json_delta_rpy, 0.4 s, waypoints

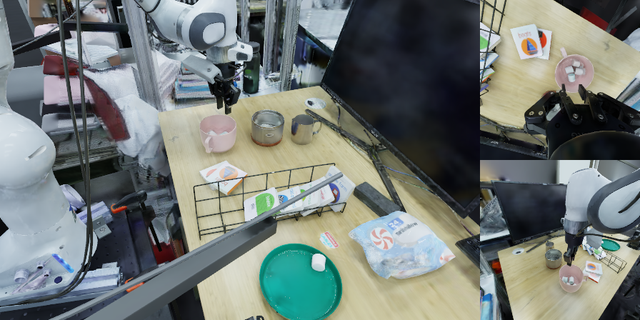R 516 249 157, -1 1 -100, -27 96 1, 37. Camera 202 -527 667, 33 68 -66, 90 -43 0

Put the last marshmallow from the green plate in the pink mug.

{"arm": {"position": {"x": -1.2, "y": -175.4, "z": 7.0}, "rotation": {"roll": -0.7, "pitch": -0.3, "yaw": -7.6}}}
